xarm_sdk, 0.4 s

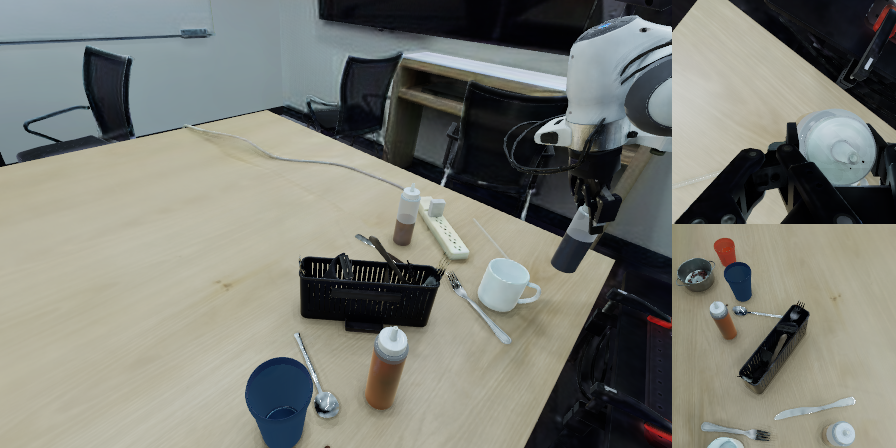R 303 -134 197, -32 -19 -93, -52 86 0, 49. Camera 367 607 546, 48 -66 -58, -78 -62 5
arm.set_servo_cartesian([302.7, -133.7, 196.8, 179.8, -21.8, -148.7])
arm.set_gripper_position(472)

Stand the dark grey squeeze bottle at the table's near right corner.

arm.set_servo_cartesian([334.2, -180.2, 155.8, 179.9, -21.7, -146.3])
arm.set_gripper_position(90)
